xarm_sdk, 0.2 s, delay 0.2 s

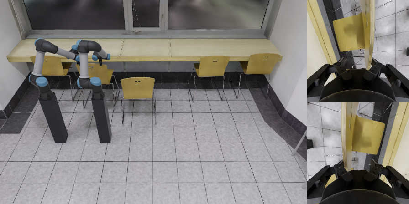R 614 -249 84, 30 -1 -95, 95 10 30, 85. L 628 27 88, 33 -2 -94, -92 20 -33, 85. Camera -2283 -935 1819, 77 0 -64, 0 -100 0
right.set_servo_cartesian([613.9, -248.6, 83.5, 162.7, 2.5, 95.4])
right.set_gripper_position(850)
left.set_servo_cartesian([627.6, 27.5, 87.8, -160.9, 2.8, -101.0])
left.set_gripper_position(849)

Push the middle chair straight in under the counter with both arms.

right.set_servo_cartesian([651.1, -251.9, 82.8, 162.3, 2.5, 95.8])
right.set_gripper_position(849)
left.set_servo_cartesian([664.1, 25.2, 87.0, -160.5, 2.9, -100.6])
